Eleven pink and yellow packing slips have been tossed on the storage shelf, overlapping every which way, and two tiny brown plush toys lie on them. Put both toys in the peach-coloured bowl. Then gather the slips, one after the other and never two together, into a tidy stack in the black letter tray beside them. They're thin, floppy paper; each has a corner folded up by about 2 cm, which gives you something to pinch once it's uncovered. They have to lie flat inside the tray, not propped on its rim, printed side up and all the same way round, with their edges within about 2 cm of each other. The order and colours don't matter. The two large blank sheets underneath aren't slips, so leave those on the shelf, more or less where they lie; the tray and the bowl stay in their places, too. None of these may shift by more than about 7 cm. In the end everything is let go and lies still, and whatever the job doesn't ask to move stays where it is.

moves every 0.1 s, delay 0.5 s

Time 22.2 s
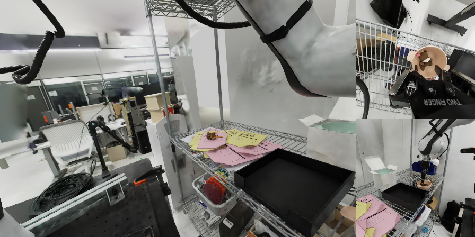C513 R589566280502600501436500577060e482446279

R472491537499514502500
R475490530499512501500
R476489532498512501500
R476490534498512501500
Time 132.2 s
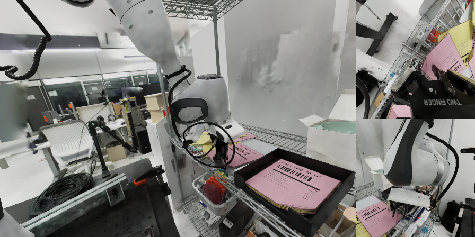C513 R538582357513596523547473584035e465433315

hold
hold
R500490502
R502479503500499500497
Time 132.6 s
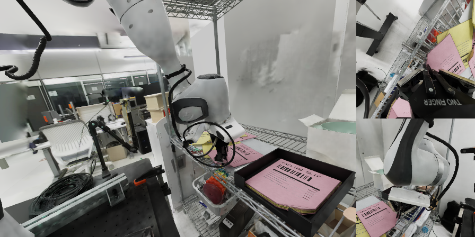C513 R538582358513596523547473584002e465433314

R505459507
R508444508499498500497
R510432511
R511428512499498500497
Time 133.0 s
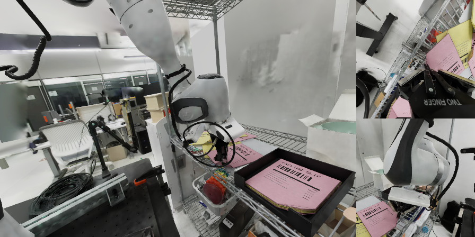C513 R538581358513596524547473584002e463432314

R514428513498498500497
R517431513498498500497
R522434515498497500497
R526436517498496500497
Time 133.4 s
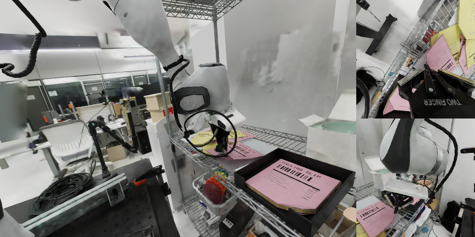C513 R541569361512596525545472585002e459427313

R530439519497495499497
R533440521497495499497
R534446521497496499497
R535451520496496499497
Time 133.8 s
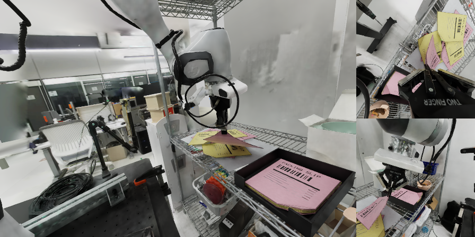C513 R544547367510596526541472587002e451419311

R533460517496497499497
R532467515496498499497
R527483510496499499497
R523497505496501498497
